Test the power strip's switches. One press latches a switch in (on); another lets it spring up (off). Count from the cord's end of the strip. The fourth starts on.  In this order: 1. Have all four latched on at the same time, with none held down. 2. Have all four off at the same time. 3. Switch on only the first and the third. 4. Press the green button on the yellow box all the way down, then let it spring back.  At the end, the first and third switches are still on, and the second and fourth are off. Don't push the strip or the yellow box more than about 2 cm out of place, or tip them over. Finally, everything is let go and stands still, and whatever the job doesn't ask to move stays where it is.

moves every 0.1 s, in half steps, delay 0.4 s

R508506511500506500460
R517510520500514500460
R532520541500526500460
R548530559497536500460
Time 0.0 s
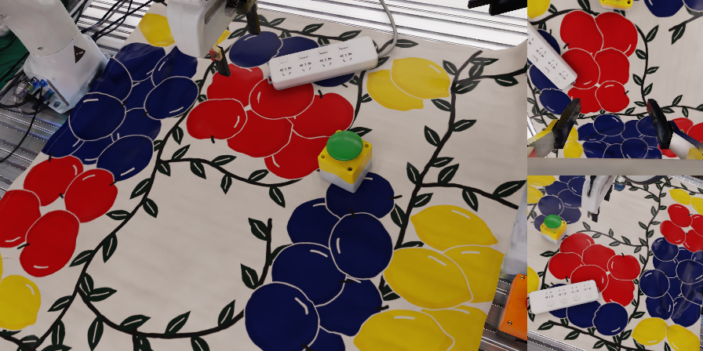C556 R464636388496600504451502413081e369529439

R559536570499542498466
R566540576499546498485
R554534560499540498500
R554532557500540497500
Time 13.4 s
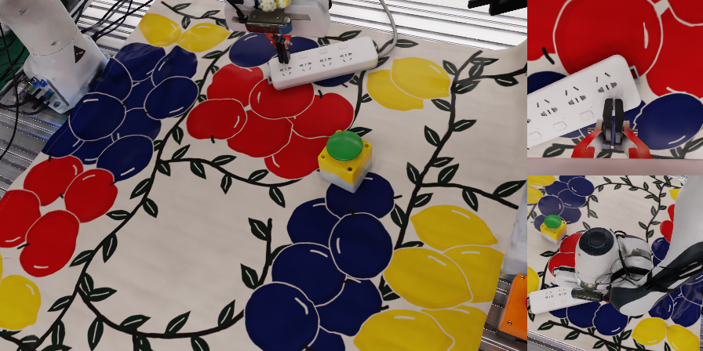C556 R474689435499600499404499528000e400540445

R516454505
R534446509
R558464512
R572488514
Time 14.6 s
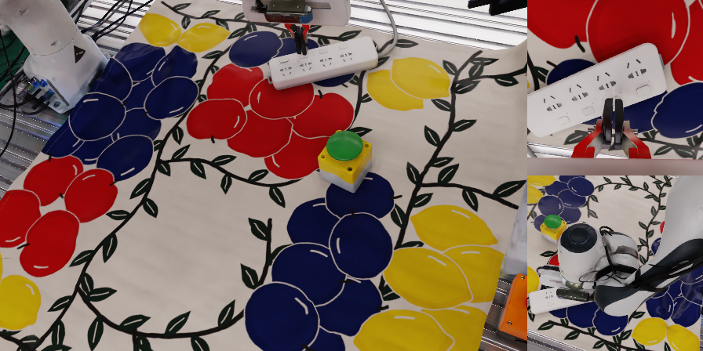C556 R484685436499600499404500527000e403542445

R511522512
R511526512
R511530512
R511536512
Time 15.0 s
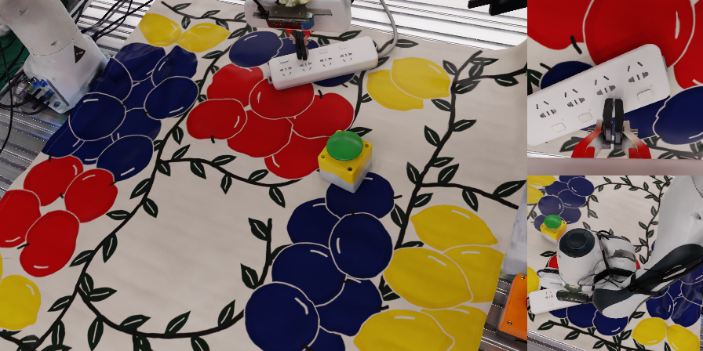C556 R484688436499600499404499527000e405543445

R511500512
R511466512
R527456513
R539448516
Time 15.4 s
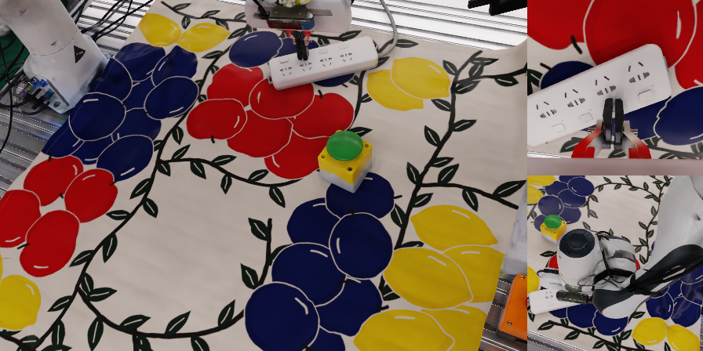C556 R484689436499600499404499527000e405544445

R556466518
R567490520
R551516519
R534538519
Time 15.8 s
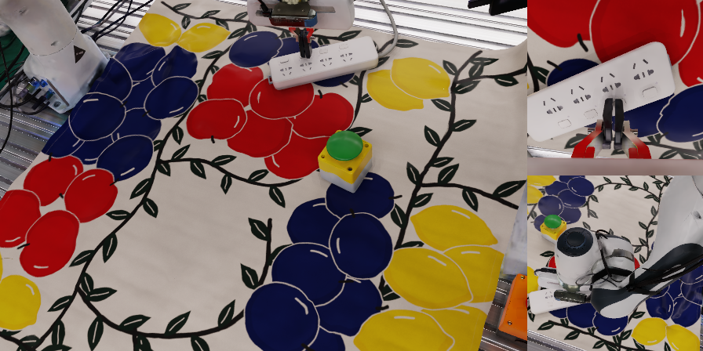C556 R485687436500600499404500527000e405544445

R517546517
R512544516
R512532516
R513524515
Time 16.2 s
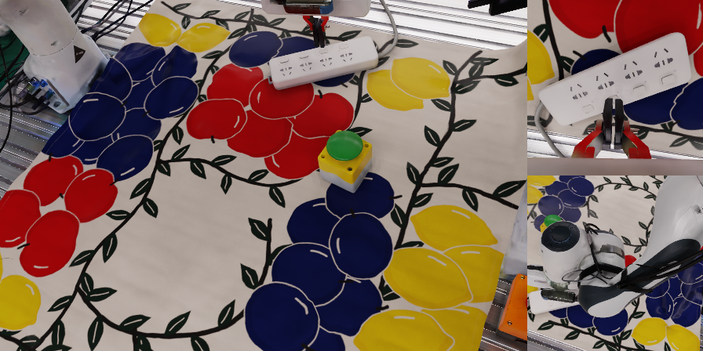C556 R494682436501600499404501527000e406544445

R513520515
R513520515
R512524516
R512526516
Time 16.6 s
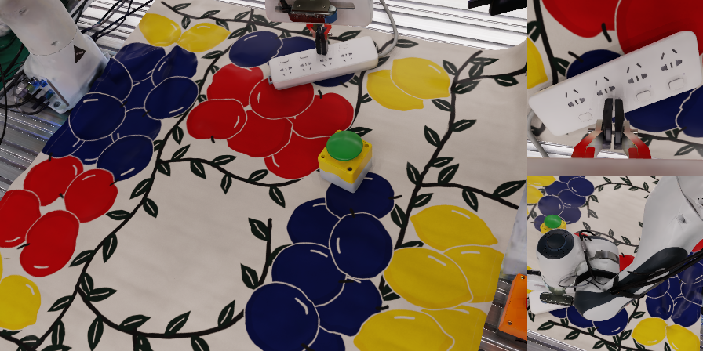C556 R494688436499600499404499526000e410547446

R512532516
R512536516
R512500516
R511466514
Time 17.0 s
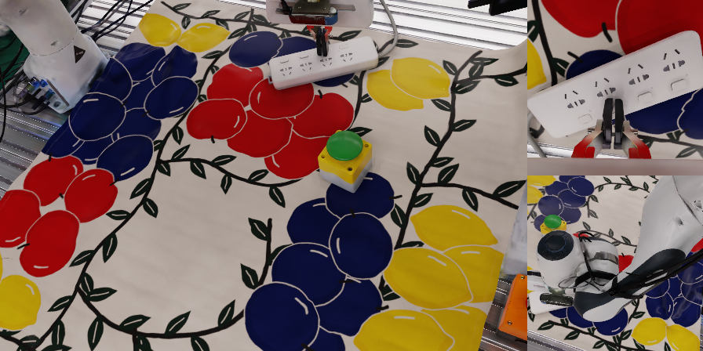C556 R494689436499600499403499526000e410548446

R527456517
R541450519
R557468523
R568492525
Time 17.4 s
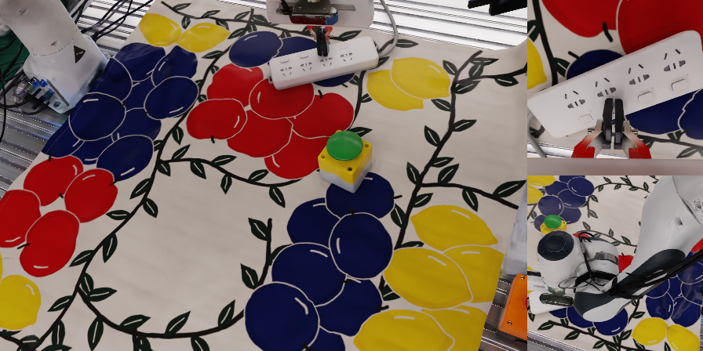C556 R494689436499600499403500526000e410548446

R551518522
R535540521e541538519
R520548517e537536520
R512544516
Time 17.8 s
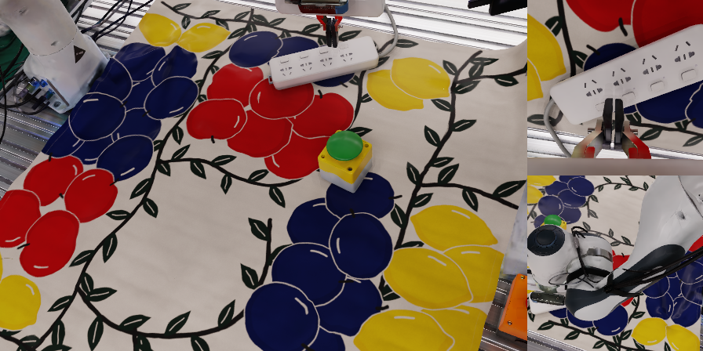C556 R500683437500600499404501527000e410548446

R512532516
R513524515
R515520514
R515520514
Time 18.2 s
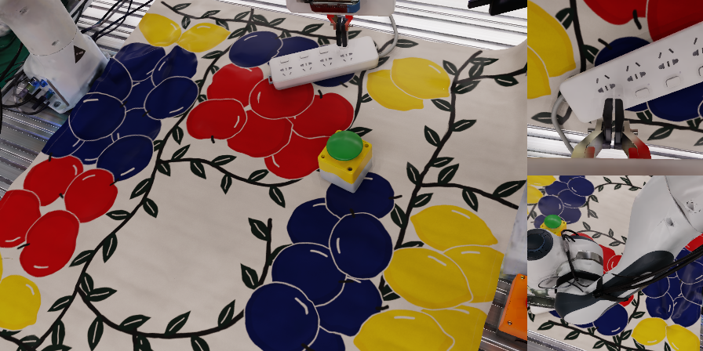C556 R504686438499600499404500526000e414551447

R513522515
R512528513
R512532513
R512536513
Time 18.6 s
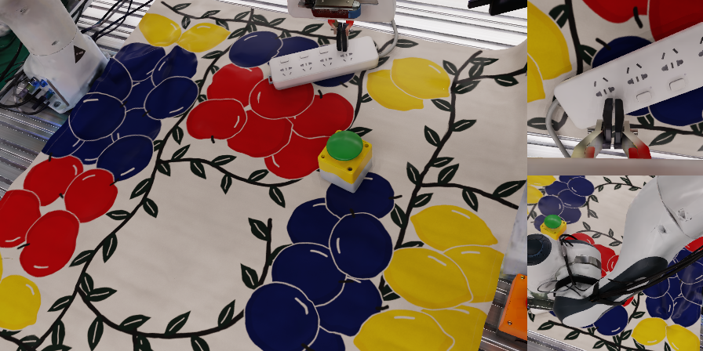C556 R504688438498600498404499527000e415552447

R512504513
R512470513
R512464513
R508462514
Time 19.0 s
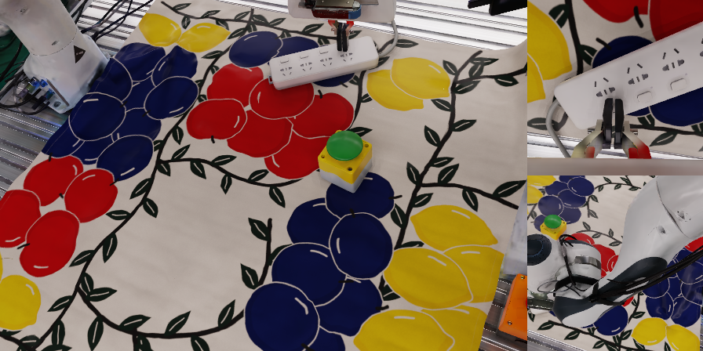C556 R504689438499600498404499527000e416553447

R500470517
R496478518
R493486518
R493490518
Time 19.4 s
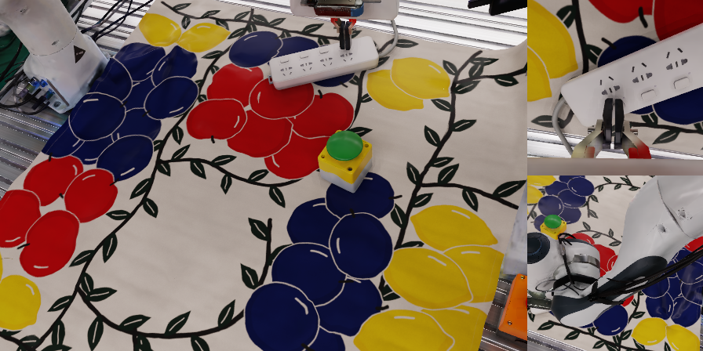C556 R506687438500600498404500527000e415552447

R493492515
R496494511
R495496504
R496498501
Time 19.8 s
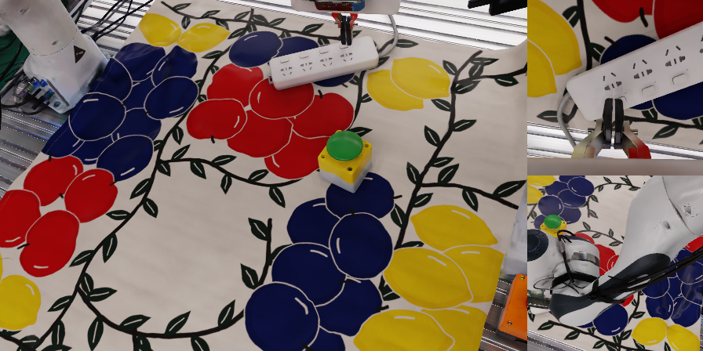C556 R506684438500600498404500527000e414551448

R496500498
R496500498
hold
hold
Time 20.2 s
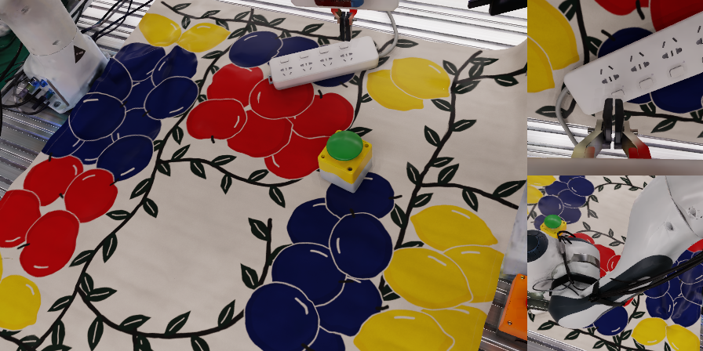C556 R506684440500600500404500528000e414551449

hold
hold
hold
R483494497
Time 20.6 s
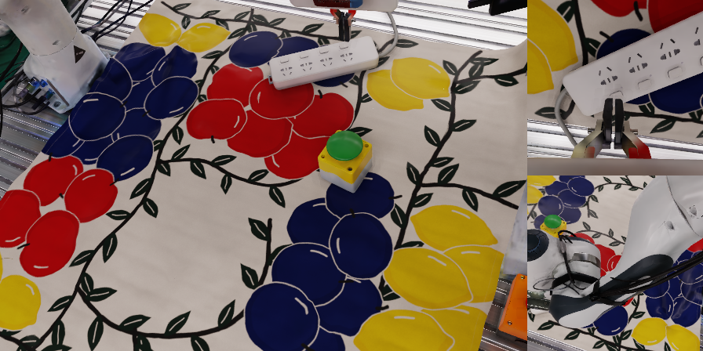C556 R506684440499600500404500528000e414551449

R464488495
R437488492
R417490489
R405492486
R406504487
R410514487
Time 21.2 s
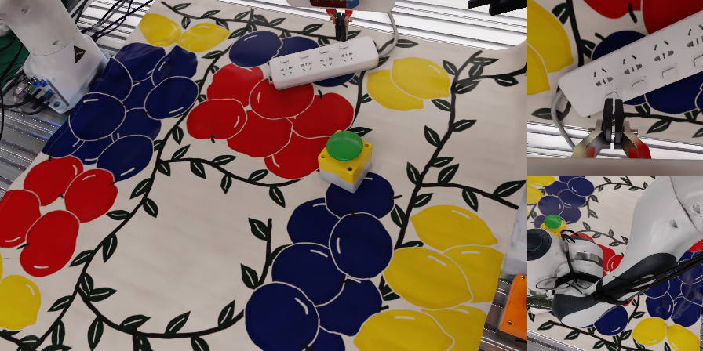C556 R503683440499600500404499529000e412549448

R441522491
R469528495
R495526496
R508522497
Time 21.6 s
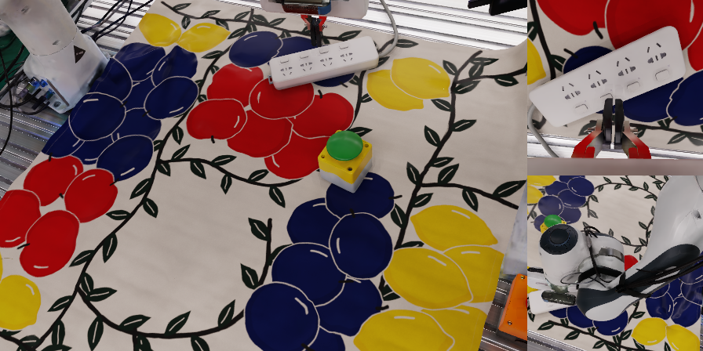C556 R490683438498600500404498529000e406544447

R513522498
R514524499
R514528499
R516532498
